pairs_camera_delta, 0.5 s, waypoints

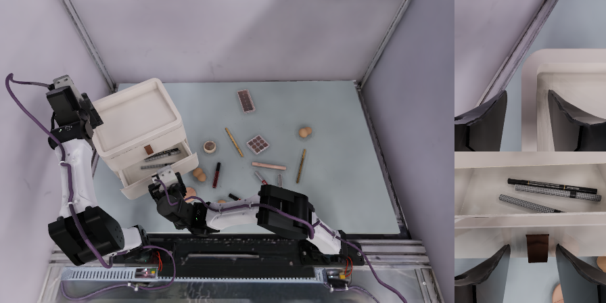R -211 99 911, -49 -65 59, 87 -41 27, 49. L -445 -101 863, -42 -37 83, 87 -44 24, 44. Camera 949, -2 -51 -86

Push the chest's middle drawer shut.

R: position x=-31 y=-50 z=+37 rotation rx=-0.1 ry=+1.6 rz=-2.0 grip=+1 | L: position x=+0 y=+0 z=+0 rotation rx=+0.3 ry=+0.2 rz=-0.2
